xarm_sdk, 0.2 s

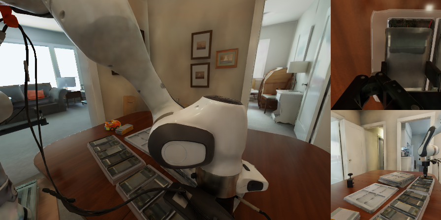R 404 -401 43, -3 -4 -100, -8 100 -4, 61. Camera 181 -494 438, 64 72 -29, 74 -67 -2
arm.set_servo_cartesian([404.1, -401.0, 43.1, -177.7, -2.1, -175.6])
arm.set_gripper_position(584)

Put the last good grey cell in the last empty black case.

arm.set_servo_cartesian([405.3, -402.4, 33.8, -177.4, -1.7, -175.2])
arm.set_gripper_position(423)
